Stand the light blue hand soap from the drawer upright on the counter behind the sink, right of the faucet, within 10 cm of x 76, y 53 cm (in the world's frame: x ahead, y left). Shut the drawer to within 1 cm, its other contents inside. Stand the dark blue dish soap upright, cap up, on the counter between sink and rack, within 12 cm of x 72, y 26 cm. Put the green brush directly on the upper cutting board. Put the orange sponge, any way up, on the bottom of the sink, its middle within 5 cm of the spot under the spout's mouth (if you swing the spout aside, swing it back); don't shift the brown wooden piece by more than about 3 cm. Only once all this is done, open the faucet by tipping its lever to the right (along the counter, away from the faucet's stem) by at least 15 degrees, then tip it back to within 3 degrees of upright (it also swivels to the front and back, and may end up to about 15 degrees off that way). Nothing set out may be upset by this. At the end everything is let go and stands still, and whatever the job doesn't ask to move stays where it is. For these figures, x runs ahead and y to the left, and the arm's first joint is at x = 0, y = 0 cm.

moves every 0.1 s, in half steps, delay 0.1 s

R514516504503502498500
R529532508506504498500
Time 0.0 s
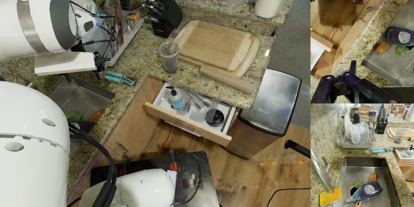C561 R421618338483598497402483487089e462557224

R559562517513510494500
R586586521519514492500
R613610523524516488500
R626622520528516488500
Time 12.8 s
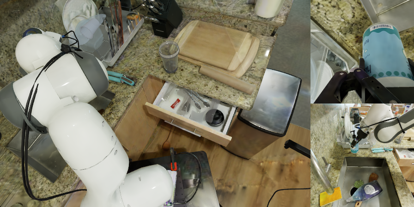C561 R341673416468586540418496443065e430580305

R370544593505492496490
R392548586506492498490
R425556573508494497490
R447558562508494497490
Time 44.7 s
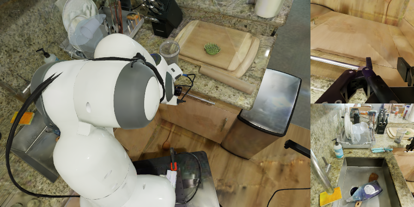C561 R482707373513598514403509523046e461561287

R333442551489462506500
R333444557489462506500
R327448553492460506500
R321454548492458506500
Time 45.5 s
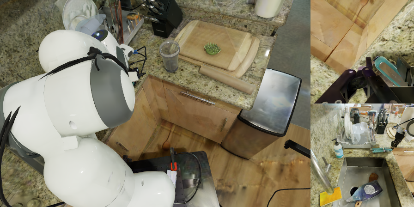C561 R431689385503599512402505479046e451559282

R309498476503444513500
R311506462504442515500
R314516446510442515500
R316522437514442517500
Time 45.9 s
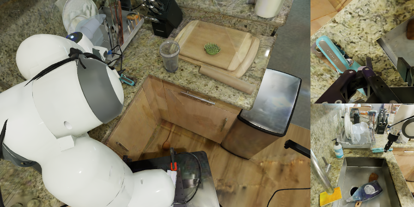C561 R403686380495599513412502452046e447559281

R326534419515442519500
R333542406518442519500
R341546397519442521500
R346548393521442519500
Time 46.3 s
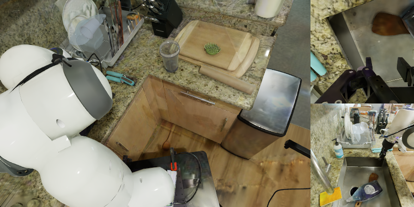C561 R377689368482597517431500427046e442559280

R349548390521442519500
R349548390521442519500
R347552394519442521500
R346558400519442521500
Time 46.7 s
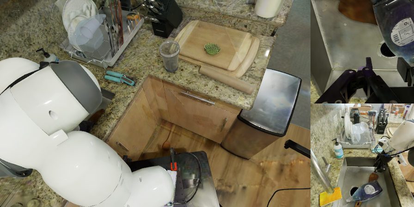C561 R354694352468593519457504410046e437561282

R351578425519446521500
R354596448519448521500
R368612482515456519500
R383624511512462516500
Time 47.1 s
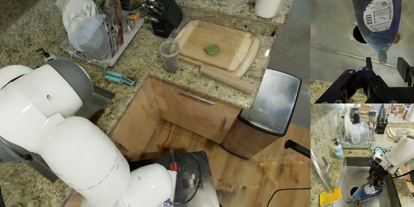C561 R335702340456588517483510402046e429569291

R408612525510472513500
R424596527509480511500
R446564515505488509500
R461538506503492508500
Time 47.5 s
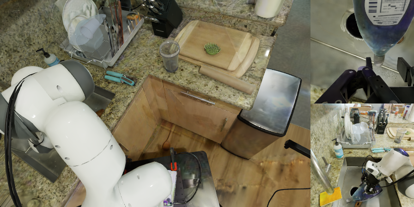C561 R326716344451586514494513401046e423580302

R472520500503496508500
R479512496504498505500
R484512492504498505500
R485514491
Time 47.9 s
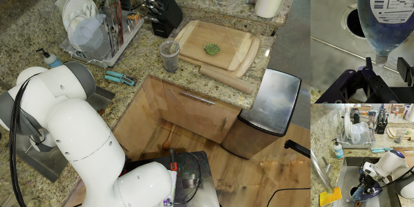C561 R324716345450586514495514401046e421583304

R488514492
R493514495
R497508500
hold
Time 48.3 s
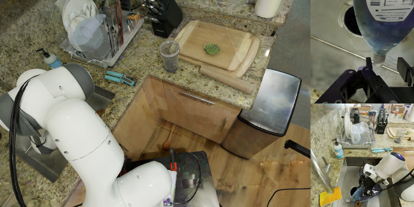C561 R322718343449585515496515401046e420585304

hold
R501496502
hold
hold
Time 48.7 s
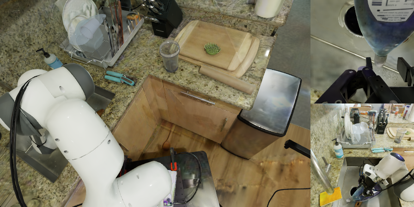C561 R322718344448584515496515401046e420585305

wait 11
R486512498497500500522
R470526498496500498522
R445550498495500497519
R420574502491502495509
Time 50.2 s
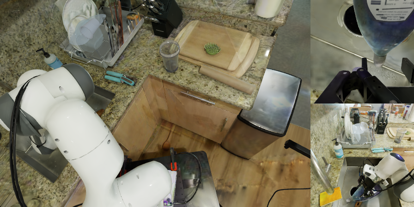C561 R320719343449585514497515401068e418587305

R411588507489504496500
R409594511490506497500
R424590517492506499500
R438584519494506499500
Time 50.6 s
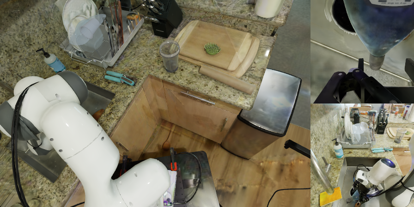C561 R310729342451586511498512401068e411595305

R452576520494506499500
R459568520496506501500
R470550517497506500500
R479538512497506500500
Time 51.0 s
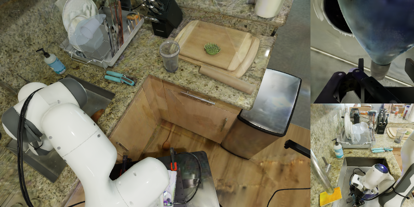C561 R305736344451586511498511401068e406603306

R483526508497506500500
R487520506497506500500
R491520505496506498460
R492520503496506498460
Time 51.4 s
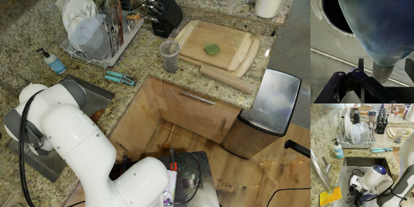C561 R304737345451586511497511401065e405605306

R492518503496504498460
R494514502497502500460
R497508502498502501460
R500504503500500500466
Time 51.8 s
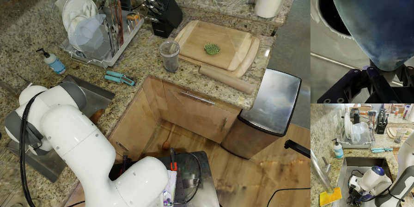C561 R303739345451587511495510401028e404606306

R500500500500500500472
R502500499500500500473
R502500499500498500474
R502500499500498500474
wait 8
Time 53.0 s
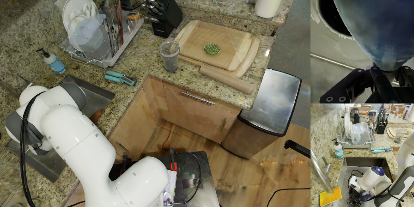C561 R303739345451587511495510401026e404607306

R508478497
R513458494
R524420491
R536384487501500502490
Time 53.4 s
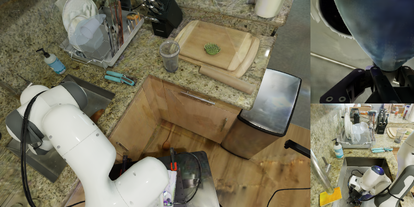C561 R303738345451586510496509401026e406604307

R553358483
R569344478501500502490
R588346473
R602354470
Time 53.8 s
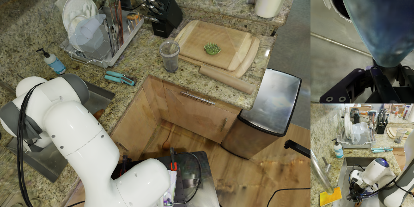C561 R307720345448585510495508400026e414593306

R613364469503498498490
R620372468
R622374470
R618374472505498496490
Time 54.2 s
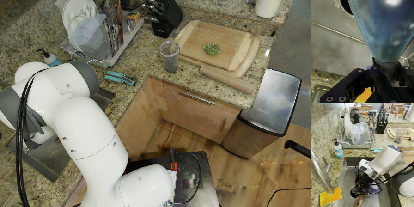C561 R318703342446584509495507400026e429578303

R607370481506500495490
R598368488506502495490
R591368505506508495490
R586370521505512496490
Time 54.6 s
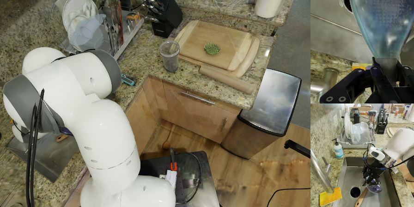C561 R329682341443582507496506400026e448568297

R582374539502520496490
R580378552500524497490
R574380561500528500490
R568382566497530502490
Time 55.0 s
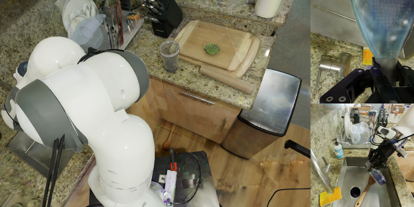C561 R339661348441580511488505401026e463561286

R558388564495532504490
R549390561492530506490
R531406549492524506490
R521424539494520505490
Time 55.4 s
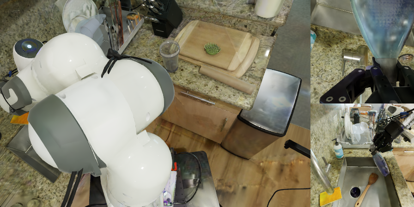C561 R349645357441579516476502403026e472559279

R509452524497514502490
R501474514497512500490
R495488509499510498490
R493494508500508497490
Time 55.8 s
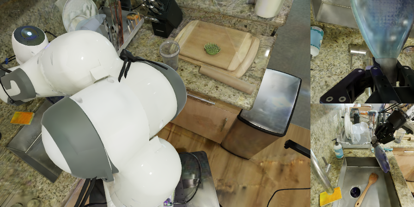C561 R350640359440578516474499404026e476559277

R493494508500508497490
R495494509500508497490
R495494509500508497490
R496496511500506497490
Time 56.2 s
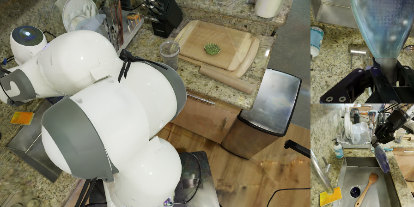C561 R350639359440578517472499404026e476559277

R497500510
R499502506
hold
hold
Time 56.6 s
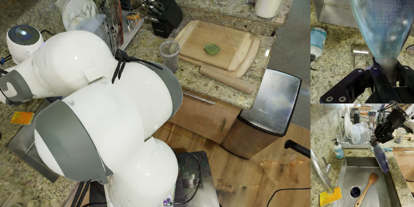C561 R350639360441579519470500405026e474558277

hold
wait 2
R511496517502500509490
R521494537504502515490
R540488573508504527490
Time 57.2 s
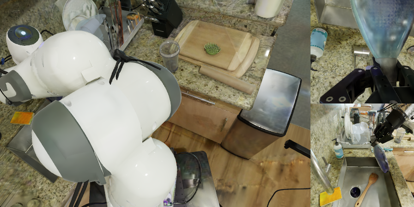C561 R351639362441579520468500405026e475559278

R552484597513504536490
R561482612515504544490
R565482617514502550490
R559486609513500548490
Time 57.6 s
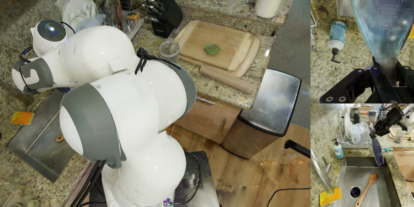C561 R362637381432567530462503407026e483565284

R550490601512500547490
R535496585511498540490
R523500574509498534490
R517508566508496527490
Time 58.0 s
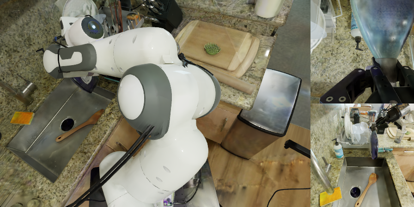C561 R372636397423553535459500409026e496577294

R515512567506496521490
R512524560505496516490
R507536553506496513490
R497550531503494510490
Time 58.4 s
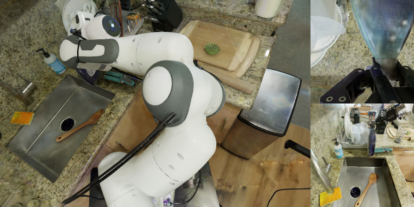C561 R379637408420546537458500409026e502586300

R486560511502494506490
R476562496501492504490
R473558488501494504490
R473542488502494503490
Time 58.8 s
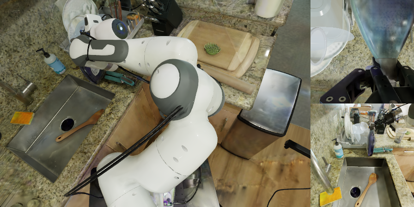C561 R380644411419545536459499409026e504592303

R474528487502496503490
R477522487
R477522487
R479522486
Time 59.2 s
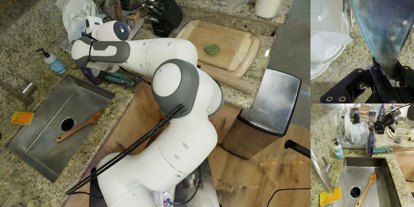C561 R380645411418545536459498409026e504594305

R479522486
R480522488
R484522487
R493522488
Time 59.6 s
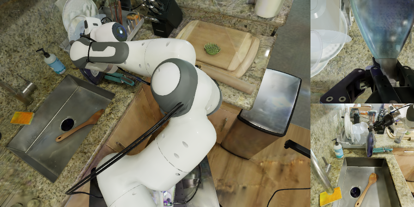C561 R377645411417543536460500408026e503595306

R500522487
R503522488
R504522486
R504522486
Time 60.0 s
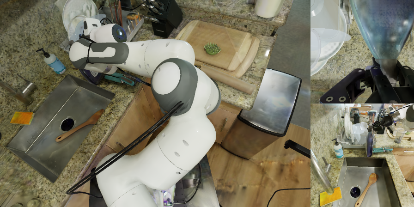C561 R376645412417542536460500409026e503596307

R504522486
R511518481
R518516478
R518516478498498497535
R518516478498498497535
R517516479498498497535
R513510482498498497525
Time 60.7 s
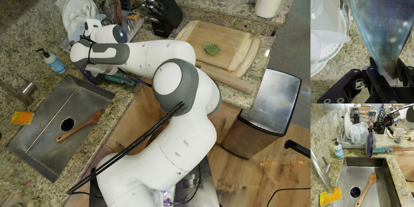C561 R377646410417542536460499408044e504596306

R513502487500498497516
R511498491500498497507
R508496494
R502494496
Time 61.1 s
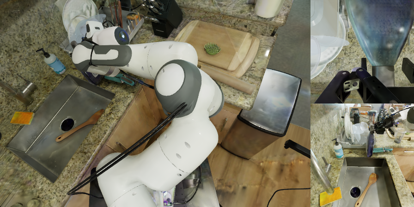C561 R379647409417543536460500408060e505596305

R499496496
R498498497
hold
hold
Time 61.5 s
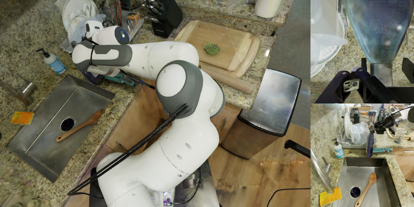C561 R378647409417543535461499408060e506596305

hold
R516486495496502495500
R531472488495502491500
R543460474492502483529
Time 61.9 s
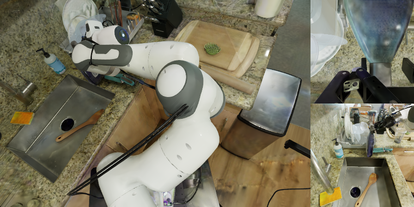C561 R379645408417544534462500408060e506594302

R550456460488502479529
R529482444486504476526
R506508431486504473516
R471544413485504468507
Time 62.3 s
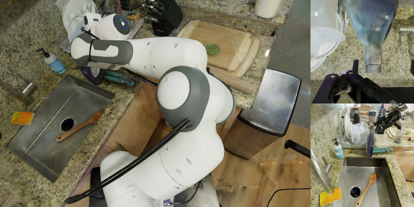C561 R385639401421552531464500407089e506585295

R446566400484504467500
R434578392485504466500
R430580390489506463500
R426578395490506462500
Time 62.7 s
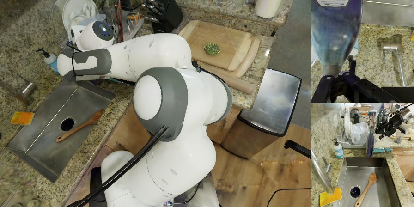C561 R375651383429567522468497405089e496574290

R423576397491508463500
R420572403494508464500
R417570405495508465500
R410568413498506468500
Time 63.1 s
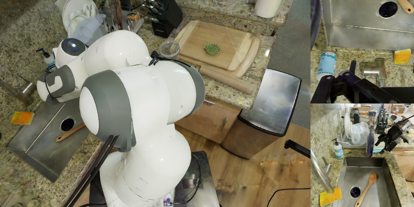C561 R364664363443581515469496405089e479564286

R401566420500504472500
R397558441501502479500
R412534470504502486500
R408520487505502493500
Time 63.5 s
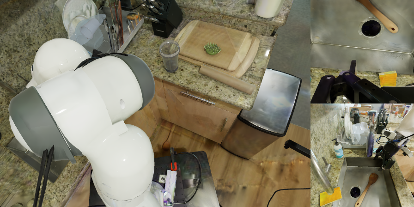C561 R352678348456589510471497404089e459560284

R419506498504502499500
R398516497502498503500
R412514499
R387532493501494504500
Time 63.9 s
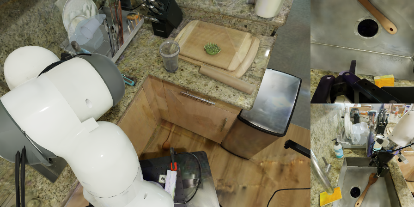C561 R342681347460591512472500404089e447561285

R362548497499490508500
R333564503497486512500
R317576505495486517500
R313586509492486516500
